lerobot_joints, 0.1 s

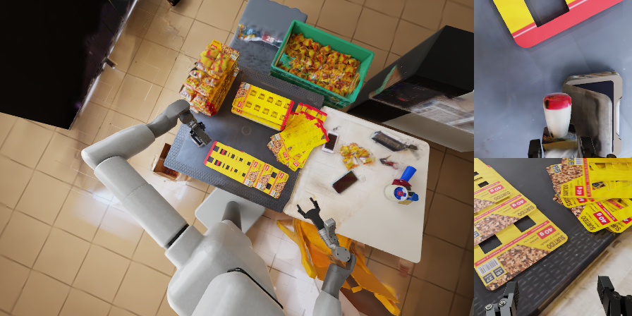R joints -2 53 -21 -86 31 -7 54, 379 -188 119, 32 86 -41, 94 -35 0, 72. L joints -91 89 125 -86 -4 -10 -57, 282 510 65, -1 -11 -99, -100 10 0, 36. Camera 252 190 983, 7 6 -100, 68 -74 0
{"right_j1.pos": -1.8, "right_j2.pos": 53.0, "right_j3.pos": -21.1, "right_j4.pos": -86.2, "right_j5.pos": 30.5, "right_j6.pos": -7.4, "right_j7.pos": 53.6, "right_grip.pos": 100, "left_j1.pos": -91.3, "left_j2.pos": 88.7, "left_j3.pos": 125.1, "left_j4.pos": -86.2, "left_j5.pos": -3.6, "left_j6.pos": -10.2, "left_j7.pos": -57.3, "left_grip.pos": 50}

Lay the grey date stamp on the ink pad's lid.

{"right_j1.pos": -1.8, "right_j2.pos": 53.0, "right_j3.pos": -21.1, "right_j4.pos": -86.2, "right_j5.pos": 30.5, "right_j6.pos": -7.4, "right_j7.pos": 53.6, "right_grip.pos": 100, "left_j1.pos": -90.7, "left_j2.pos": 90.0, "left_j3.pos": 125.7, "left_j4.pos": -87.0, "left_j5.pos": -2.3, "left_j6.pos": -10.4, "left_j7.pos": -56.0, "left_grip.pos": 0}
